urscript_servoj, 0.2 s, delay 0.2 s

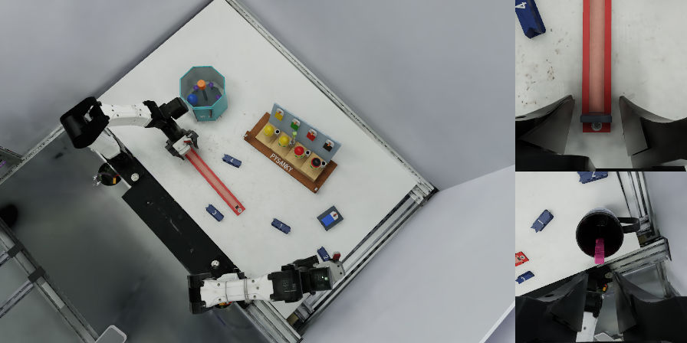R joints -38 73 84 -83 -4 -11, 173 -437 243, 30 -15 -94, -44 -90 0, 32. L joints -12 87 34 -25 51 74, 210 149 28, -4 -78 -63, -100 5 0, 63. Camera 116 -321 1487, 15 16 -98, 72 -70 0
servoj([-0.6662, 1.2673, 1.4676, -1.4463, -0.0634, -0.1905]) # right
rq_move(163) # right
servoj([-0.2122, 1.5115, 0.5980, -0.4360, 0.8896, 1.2834]) # left
rq_move(74) # left

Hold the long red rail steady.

rq_move(165) # right
servoj([-0.2220, 1.5300, 0.5866, -0.3984, 0.8649, 1.2683]) # left
rq_move(72) # left
